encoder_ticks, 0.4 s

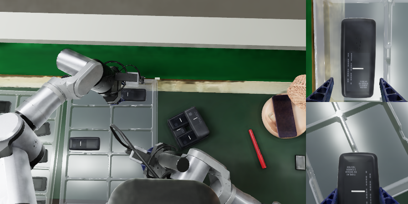R joints -12 -26 48 -130 -23 83 -99, 210 16 82, 18 49 -86, 94 -35 0, 47. L joints -61 37 -58 -58 -96 -62 -27, 444 103 42, 0 -38 -92, -100 -1 0, 57. Camera 154 -9 1125, 23 1 -97, 2 -100 0
1909,1755,2592,568,1786,2989,926,47,1359,2465,1385,1384,958,1342,1736,57

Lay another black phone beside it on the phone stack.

1984,1738,2510,533,1850,2973,1027,36,1359,2465,1385,1384,958,1342,1736,57
